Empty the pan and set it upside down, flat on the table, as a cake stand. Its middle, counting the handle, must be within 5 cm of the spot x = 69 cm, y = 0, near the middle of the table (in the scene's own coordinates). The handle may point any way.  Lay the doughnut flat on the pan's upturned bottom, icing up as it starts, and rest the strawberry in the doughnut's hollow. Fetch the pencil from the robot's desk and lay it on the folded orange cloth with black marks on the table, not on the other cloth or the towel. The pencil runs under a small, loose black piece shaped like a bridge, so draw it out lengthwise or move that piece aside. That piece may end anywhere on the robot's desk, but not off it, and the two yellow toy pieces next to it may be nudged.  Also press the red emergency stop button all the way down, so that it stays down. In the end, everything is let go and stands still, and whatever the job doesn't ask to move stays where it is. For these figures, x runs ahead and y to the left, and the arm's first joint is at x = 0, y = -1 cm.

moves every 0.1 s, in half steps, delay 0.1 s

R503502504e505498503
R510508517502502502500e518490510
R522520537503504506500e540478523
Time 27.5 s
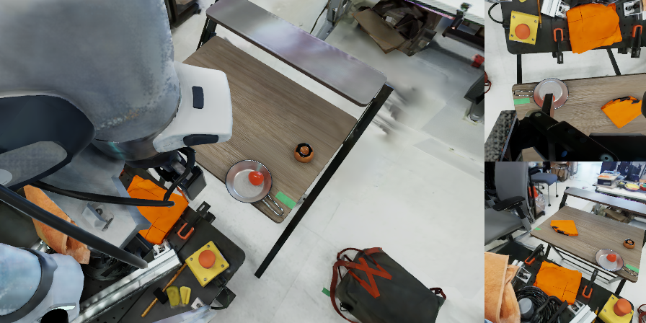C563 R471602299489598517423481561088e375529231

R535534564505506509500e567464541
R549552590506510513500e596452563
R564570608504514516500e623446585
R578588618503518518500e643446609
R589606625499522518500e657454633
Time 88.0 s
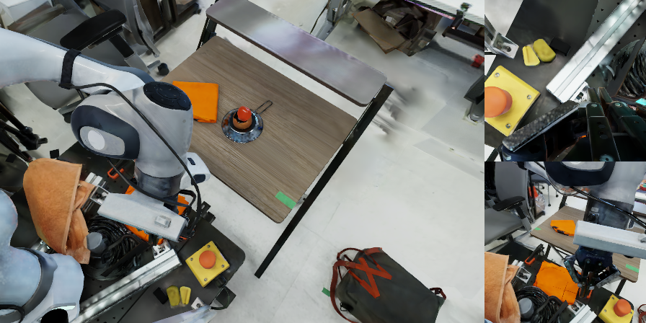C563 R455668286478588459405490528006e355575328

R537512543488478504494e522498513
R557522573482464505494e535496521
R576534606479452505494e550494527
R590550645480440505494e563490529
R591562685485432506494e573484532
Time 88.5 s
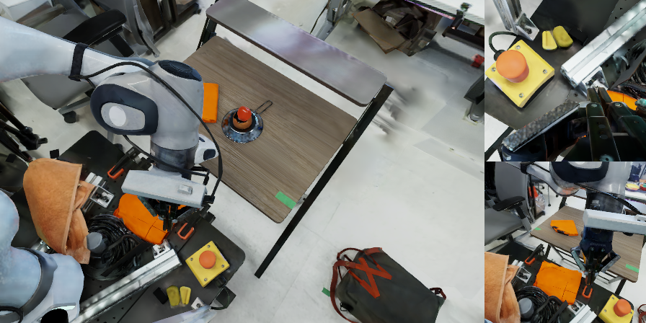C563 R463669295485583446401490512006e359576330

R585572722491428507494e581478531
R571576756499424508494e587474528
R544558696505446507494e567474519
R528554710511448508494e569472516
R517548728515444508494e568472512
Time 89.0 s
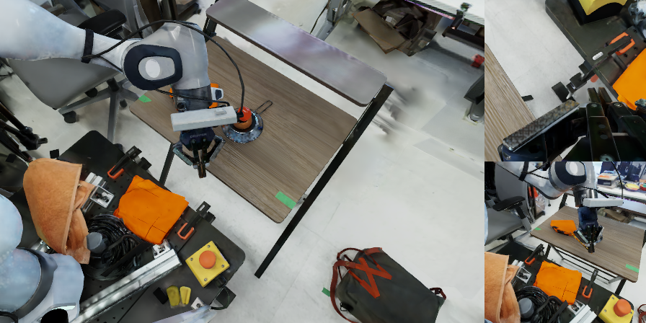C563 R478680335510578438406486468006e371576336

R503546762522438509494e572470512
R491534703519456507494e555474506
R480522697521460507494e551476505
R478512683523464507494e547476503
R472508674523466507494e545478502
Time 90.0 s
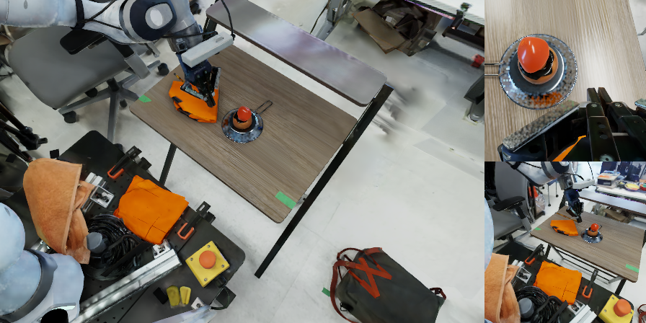C563 R479684388531586459428492431006e383573338

R476516516505496505494
R474514516505496505494
R477510511505498505494
R485504508
R492502501
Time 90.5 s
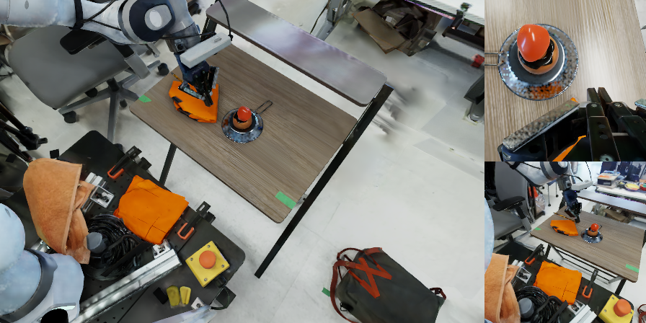C563 R476686390530587461429492430006e384573338

hold
R501502494
R501502494
R499502494
R499500496
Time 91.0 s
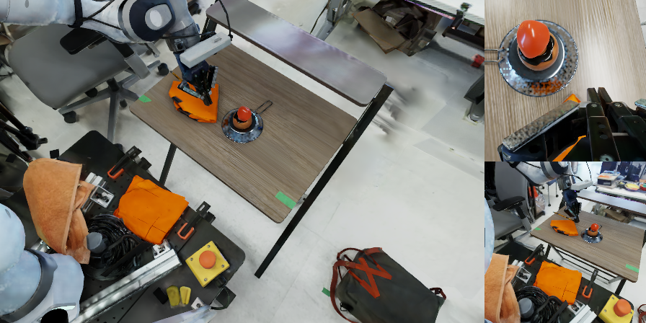C563 R476686390529588461429492430006e385572338

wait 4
R498510502
R501520506
R502544514
R507566521
R514580526
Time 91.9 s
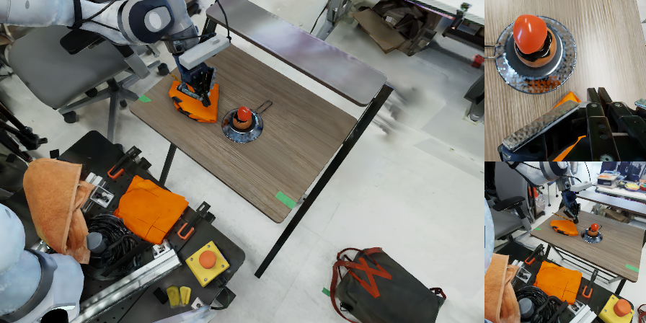C563 R474689390528588462430492430006e385573339

R521586531
R522580529
R520572527
R516558524
R513546520
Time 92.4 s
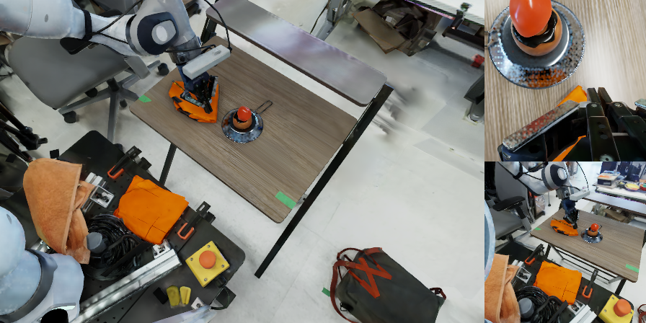C563 R476699392529587461430492429006e388579341

R511536519
R509528517
R508524515
R508522515
R508524513
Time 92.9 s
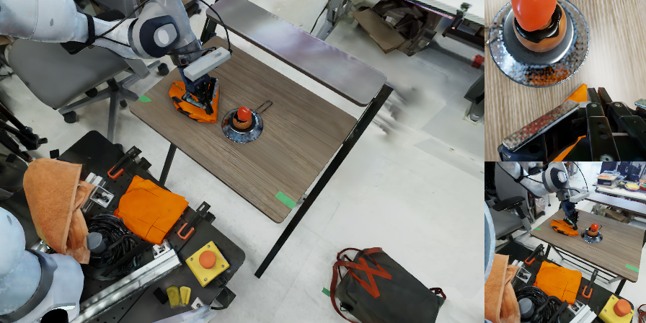C563 R476701393530587461430492429006e389582342

R508524513
R508520511
R507514507
R503506504
hold
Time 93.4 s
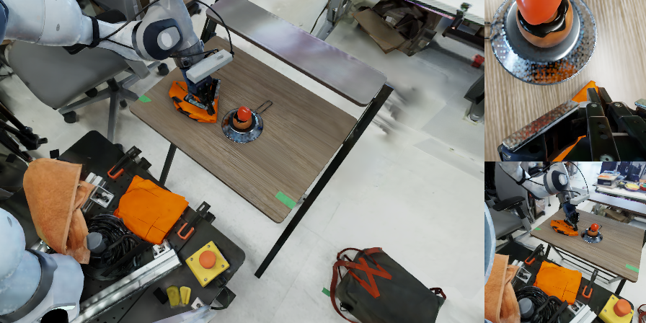C563 R477705395529588462429493430006e390585343

R498494498
R497490496
R499492494
R499492494
R497496496
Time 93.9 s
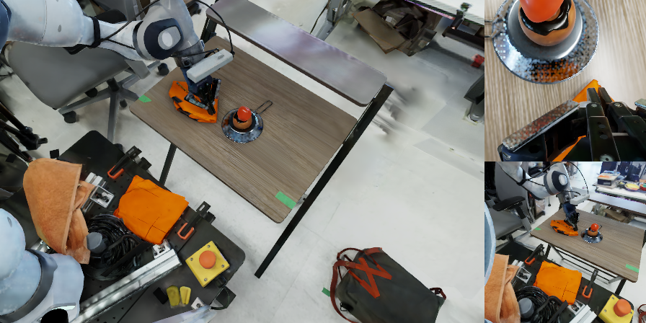C563 R477704395529588461429493430006e390586343

R495496497
R496498499
R496498499
R496498499
R496492499500498500540
R496488499500498500540
R499474496500498500538
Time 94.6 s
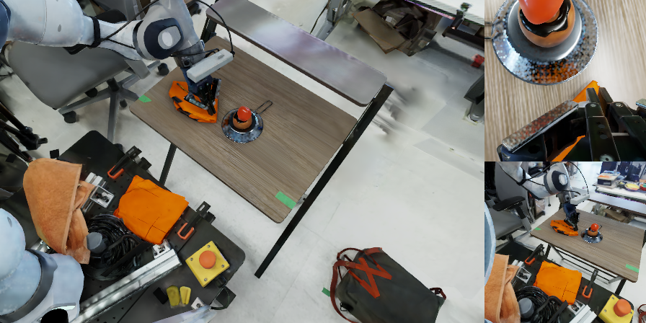C563 R477704395529587461429493430016e390585343

R501460492500500500529
R509432480500500502520
R514408472498500502512
R515400465
R513402464
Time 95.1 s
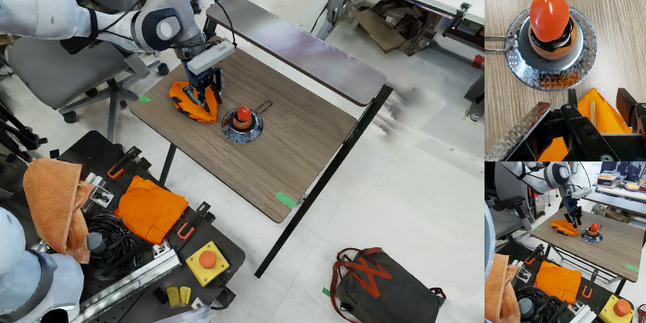C563 R480695395530587461429493430045e389582342

R507424467
R504446469
R498470474
R497486478
R497492480496496499500
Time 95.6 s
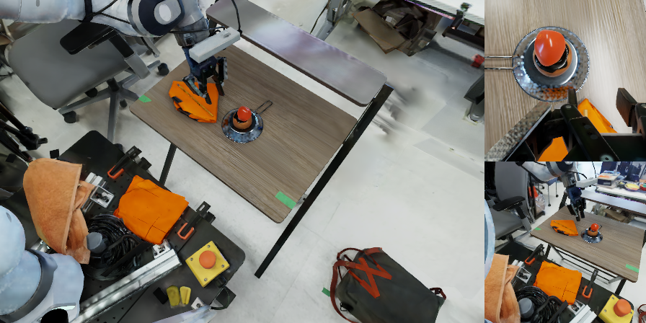C563 R482683393528588462428493431045e388574339

R499494482495496497500
R502494484497496496500
R503494490
R503494495
R504496501
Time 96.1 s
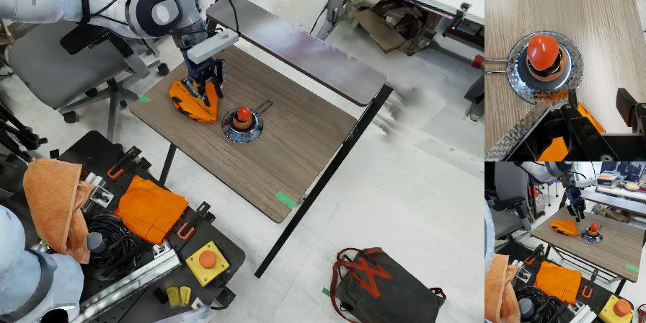C563 R481683390529587460429491430045e387573339

R505500503
R503502504
R500504502
R500504502
R498504502
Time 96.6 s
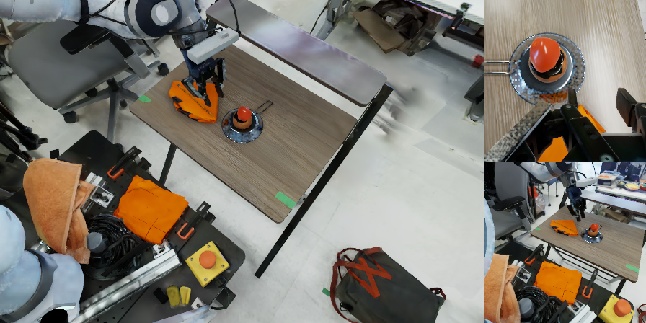C563 R482682390529587461429493430045e387571338

hold
hold
hold
hold
hold
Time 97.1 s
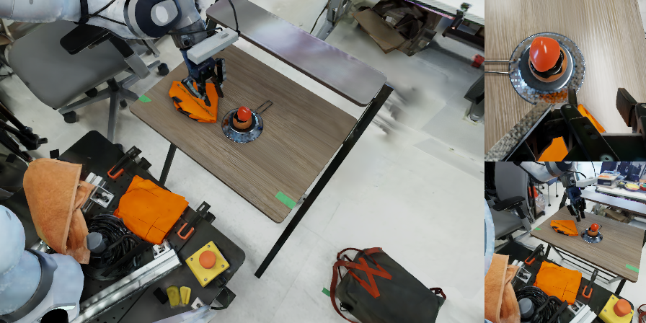C563 R481682390530587461429493430045e387571338

hold
hold
hold
hold
hold
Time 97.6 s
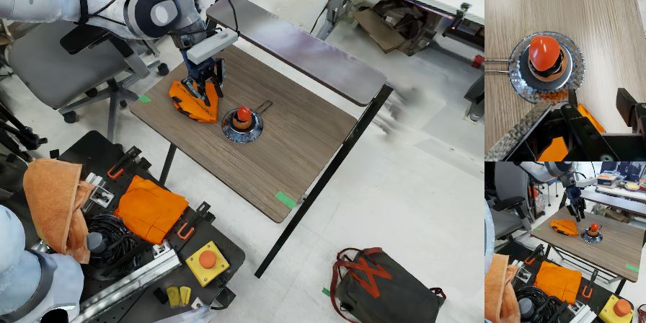C563 R481683390529587461429493430045e387571338

hold
hold
hold
hold
hold
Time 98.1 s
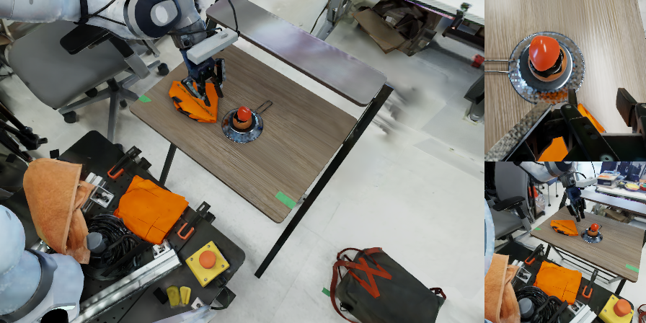C563 R481683390529587461429493430045e387571338

done
